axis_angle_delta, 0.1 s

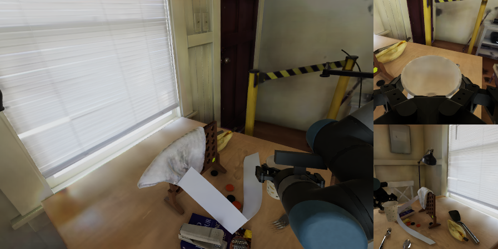R 404 -51 200, -10 -90 -43, -99 11 -1, 85. Camera 567 374 581, 20 -86 -48, -98 -17 -10

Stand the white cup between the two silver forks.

position: -5.7 -6.8 -3.2; rotation: -0.02 0.10 -0.99 5.5; gripper: 8.5
